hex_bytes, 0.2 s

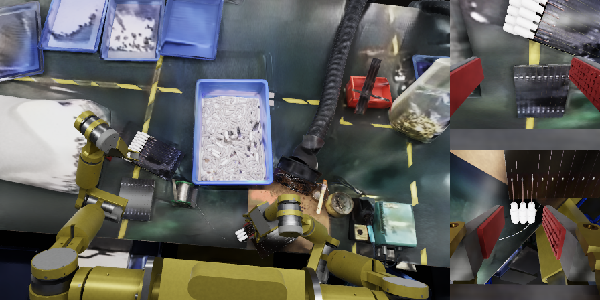R 109 1196 113, -23 96 -14, 46 -2 -89, 42. L -365 1137 363, 0 100 1, 99 0 -10, 83. Camera 1268, 2 94 34, 100 -2 0

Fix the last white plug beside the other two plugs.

78E7FA7318017F8800013800800800800800800000
